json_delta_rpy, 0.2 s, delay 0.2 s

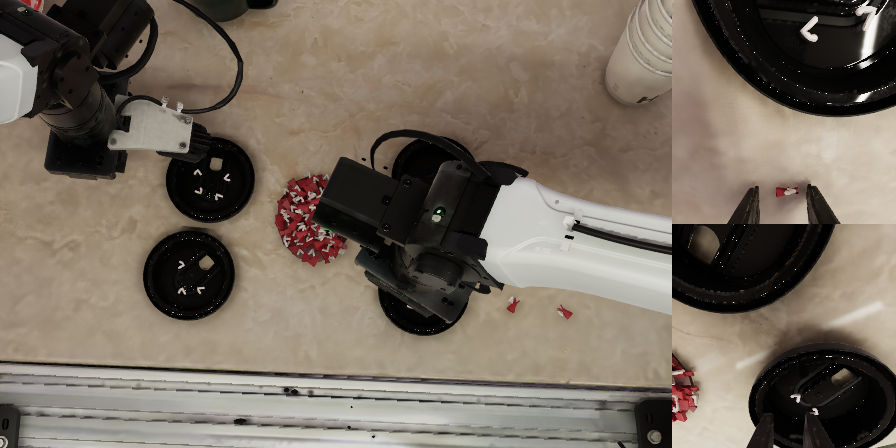R 152 -77 37, 2 6 -100, -54 -84 -6, 20. L 291 224 18, 2 0 -100, -99 10 -2, 31. Camera 1 6 860, 24 -2 -97, -1 -100 1

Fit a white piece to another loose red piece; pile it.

{"right": {"position": {"x": -0.2, "y": -0.5, "z": -3.5}, "rotation": {"roll": -0.4, "pitch": 0.2, "yaw": -0.6}}, "left": {"position": {"x": -0.3, "y": -0.3, "z": 0.0}, "rotation": {"roll": -0.1, "pitch": 0.1, "yaw": 0.0}, "grip": 0.34}}
